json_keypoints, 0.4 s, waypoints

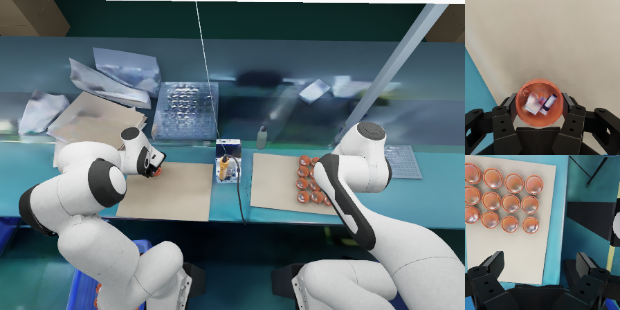R 325 -306 304, -2 2 -100, -100 0 2, 85. L 486 429 48, 0 0 -100, -90 43 0, 51. Camera -13 33 1141, 47 1 -88, 1 -100 0
{"right": {"points": [328.0, -307.5, 423.6, 377.5, -305.8, 302.4, 272.7, -305.6, 304.9]}, "left": {"points": [486.3, 429.1, 168.1, 453.8, 444.4, 48.3, 517.7, 414.2, 48.0]}}

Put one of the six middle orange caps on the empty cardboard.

{"left": {"points": [483.5, 426.9, 152.0, 469.6, 433.7, 32.0, 497.0, 420.3, 32.0]}}
